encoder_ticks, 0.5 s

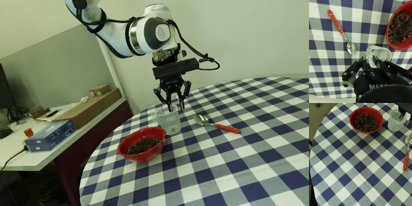R joints -5 54 9 -78 -4 128 -40, 717 46 76, -7 8 -99, -67 73 11, 33. Camera 149 -384 348, 70 65 -30, 56 -76 -32
1992,2665,2153,1159,2007,3509,1598,33

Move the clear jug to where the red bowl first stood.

1996,2661,2149,1155,2008,3510,1599,0
